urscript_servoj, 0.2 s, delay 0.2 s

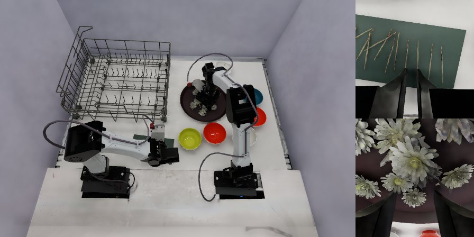R joints 16 128 99 -57 -3 -44, 400 -205 22, 3 6 -100, 86 -50 0, 58. L joints -81 93 47 -43 -43 -83, 123 70 34, 66 7 -75, 6 -100 -4, 14. Camera -199 -21 976, 47 0 -88, 4 -100 2
servoj([0.2773, 2.2405, 1.7282, -0.9994, -0.0464, -0.7668]) # right
rq_move(90) # right
servoj([-1.4171, 1.6171, 0.8275, -0.7447, -0.7426, -1.4414]) # left
rq_move(217) # left

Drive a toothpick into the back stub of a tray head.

rq_move(91) # right
servoj([-1.3962, 1.5954, 0.8500, -0.7368, -0.7371, -1.4015]) # left
